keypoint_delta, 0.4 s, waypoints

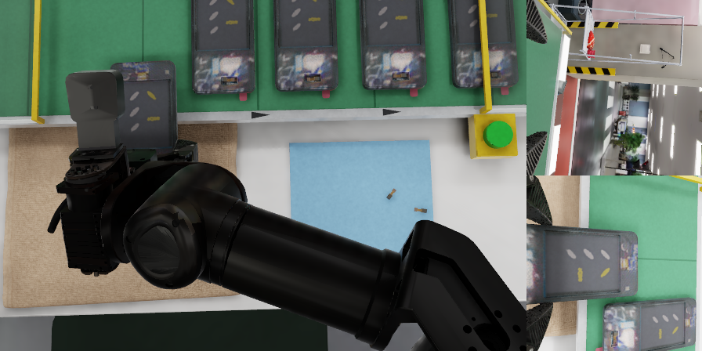R -174 765 131, -2 90 44, 100 0 4, 86. L -566 675 144, -11 4 99, 99 -8 11, 94. Camera 840, -2 99 12, 100 3 0

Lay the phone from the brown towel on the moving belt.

R494498554516499502485499500 L500500500504500500496500500
